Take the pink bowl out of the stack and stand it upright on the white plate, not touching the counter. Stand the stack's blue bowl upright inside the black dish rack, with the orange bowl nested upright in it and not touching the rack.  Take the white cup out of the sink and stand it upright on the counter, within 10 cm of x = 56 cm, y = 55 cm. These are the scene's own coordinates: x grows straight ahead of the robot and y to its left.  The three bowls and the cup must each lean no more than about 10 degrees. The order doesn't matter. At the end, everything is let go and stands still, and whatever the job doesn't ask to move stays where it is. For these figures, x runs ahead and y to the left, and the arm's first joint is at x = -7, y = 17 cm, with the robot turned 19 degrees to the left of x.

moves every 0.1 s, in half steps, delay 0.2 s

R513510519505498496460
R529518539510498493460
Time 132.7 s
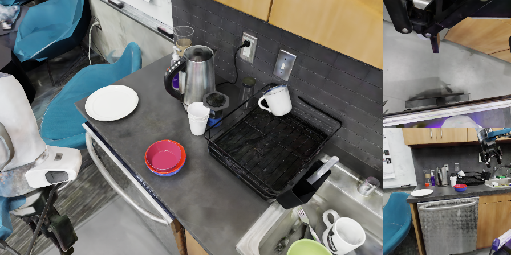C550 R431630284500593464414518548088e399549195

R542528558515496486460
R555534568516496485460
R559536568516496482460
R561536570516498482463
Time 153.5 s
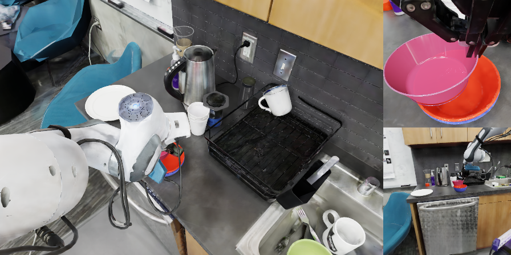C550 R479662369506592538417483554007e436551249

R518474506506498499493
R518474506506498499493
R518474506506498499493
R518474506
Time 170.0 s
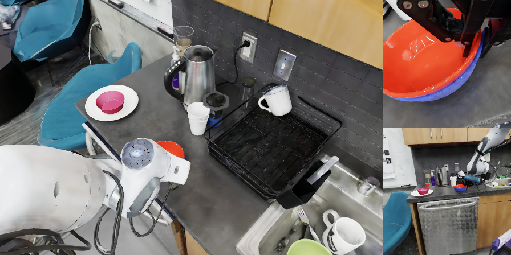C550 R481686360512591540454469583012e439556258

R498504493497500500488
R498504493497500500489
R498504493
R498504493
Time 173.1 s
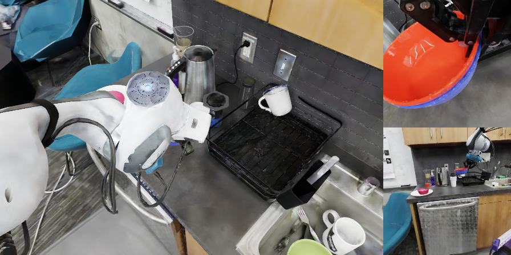C550 R493643361511591540455469584010e427547242

hold
R529500504
R558504508504502501490
R578506513504504501490
R593512516505504504490
R598516522505504504490
R598516525506504505490
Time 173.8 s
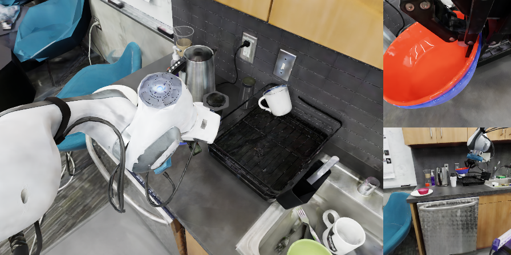C550 R503644361512590541457467584010e431548245

R600518526506504505490
R600518526505504504490
R597518527505502504490
R597522527505502504490
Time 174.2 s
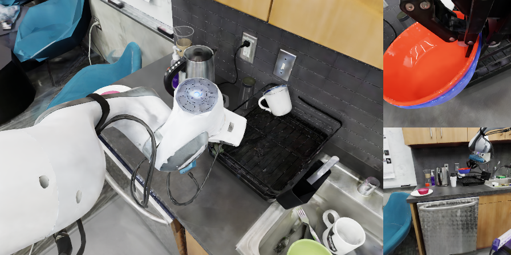C550 R518646364511589544459464584010e440552249

R596524528505502504490
R596526528505502504490
R596534528505504504490
R595540530506504502490
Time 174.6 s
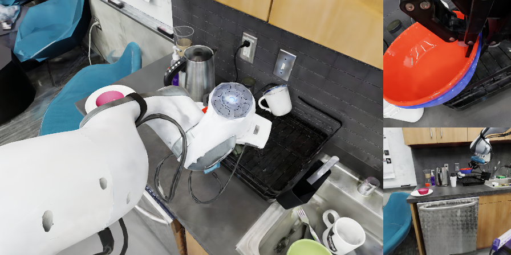C550 R530648365511588546461461584010e448557253

R591544528506504502490
R581558528
R573570526
R565576526
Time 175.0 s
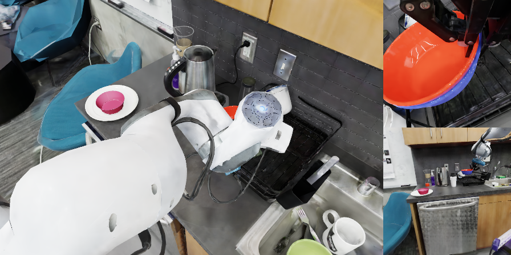C550 R543654368511587548464458583010e456564257

R545556523
R537552520
R529546519
R525546516
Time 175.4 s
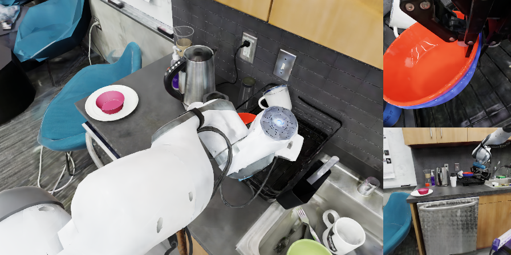C550 R550665369509587548464458583010e464573260

R524544515
R523540512
R521530513
R516524512
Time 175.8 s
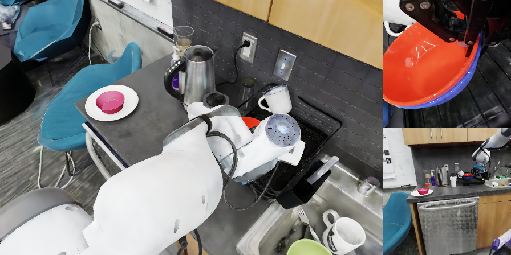C550 R552671370508587548464458583010e466576262

R512520511
R510520510
R508522509
R507524510
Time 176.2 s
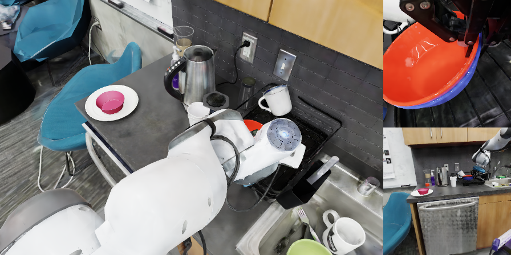C550 R554674370508587548464457583010e468579263

R506520509
R504516508
R504516508
R504516508
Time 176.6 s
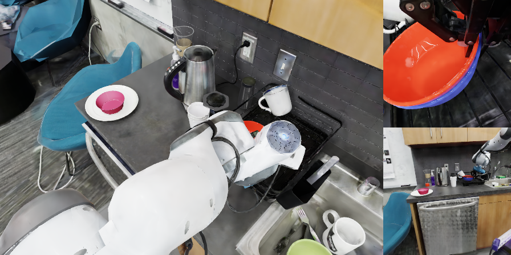C550 R554675370509587549464457583010e468580263

R504516508
R502516507500500497530
R501516508500500497530
R499516504498500499529
R500510503498500499520
R500502500500500500511
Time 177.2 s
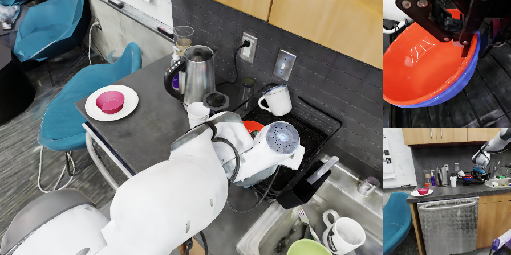C550 R555676371510587549464457583029e468580264

R502506494
R502506491
R502506491
R502506491
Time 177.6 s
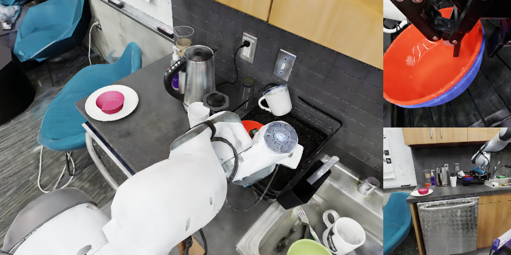C550 R555676372510586549464457583040e468581264

R500506493
R500506493
R499506494
R499506494
R499506494
R499506494
R499506494
R499506494
R499506494
R499506494
R499506494
R499506494
R497482480
R493456465
R503418442496502495500
R509378424493502490500
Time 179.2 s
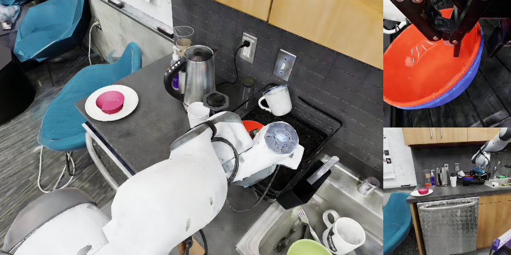C550 R556676371511586549464457583039e468579263

R515354412487504483500
R517350406484506481500
R518380404483506480500
R520412408481510481500
